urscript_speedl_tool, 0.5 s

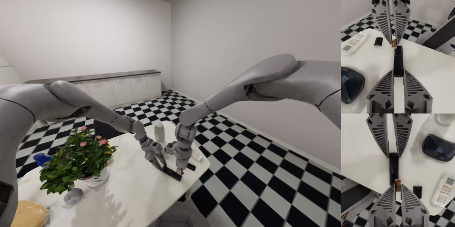R 62 627 308, 0 100 -1, 47 1 88, 18. L -52 658 350, 47 84 -26, -47 0 -88, 34. Base. Camera 678, 0 54 84, 100 0 0

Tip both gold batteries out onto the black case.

speedl(in_tool([0.007, 0.056, -0.003, 0.00, 0.00, -0.05]), a=5) # right
rq_move(228) # right
speedl(in_tool([0.000, 0.000, 0.000, 0.00, 0.00, 0.00]), a=5) # left
rq_move(204) # left
set_base([0.000, 0.000, 0.000])
